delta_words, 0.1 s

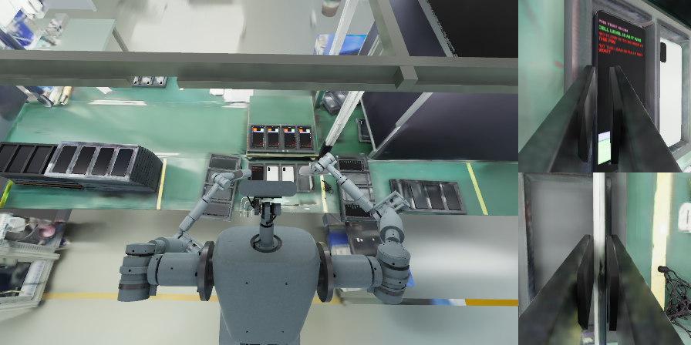R 330 1280 583, 11 94 34, 99 -11 -1, 8. L -46 1317 589, 54 74 40, 81 -59 -2, 9. Camera 1359, 1 91 42, 100 -1 0

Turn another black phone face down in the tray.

R left 14 up 2 tipleft 7 close 8 L left 1 down 2 near 1 tipnear 1 tipleft 1 open 1
